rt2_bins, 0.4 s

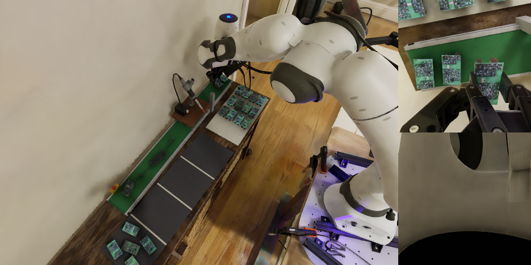R 668 -297 147, 10 -3 -99, 23 97 0, 32. Camera 311 430 993, 27 -43 -86, -85 -53 0

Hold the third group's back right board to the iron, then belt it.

0 130 127 104 127 129 128 255
